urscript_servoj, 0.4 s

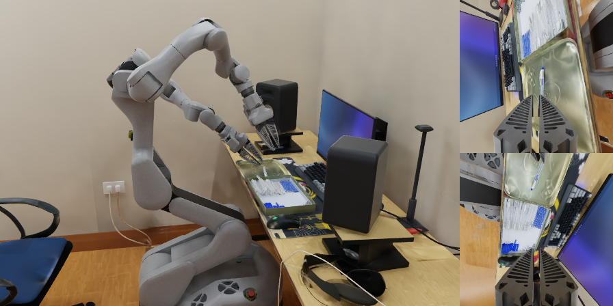R joints 49 10 -130 -98 73 -63 33, 531 -50 212, 41 -35 -84, 90 31 30, 13. L joints 60 74 64 -147 24 60 -24, 517 176 58, 73 -15 -67, -66 9 -74, 15. Camera 90 -1757 823, 14 93 -34, 99 -14 0
servoj([0.8578, 0.1801, -2.2608, -1.7032, 1.2683, -1.0919, 0.5704]) # right
rq_move(227) # right
servoj([1.0396, 1.2904, 1.1115, -2.5615, 0.4120, 1.0476, -0.4254]) # left
rq_move(223) # left

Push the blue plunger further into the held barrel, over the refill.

servoj([0.9519, 0.1136, -2.2823, -1.7659, 1.2304, -1.0419, 0.6352]) # right
rq_move(225) # right
servoj([1.0409, 1.4917, 0.9622, -2.6594, 0.1905, 0.9746, -0.3707]) # left
rq_move(224) # left
